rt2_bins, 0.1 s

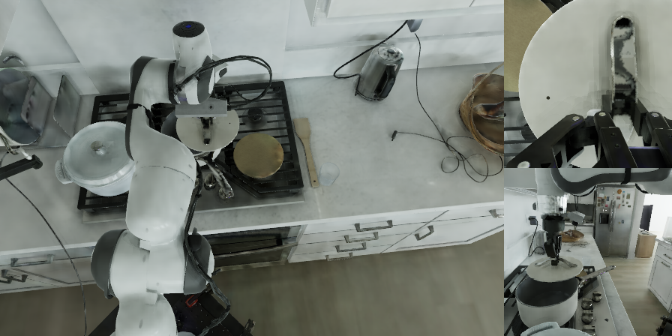R 565 355 219, -1 0 -100, -66 75 1, 21. Camera 195 -135 1050, 35 29 -89, 64 -77 0

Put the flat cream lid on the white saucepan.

0 125 133 127 128 128 124 253
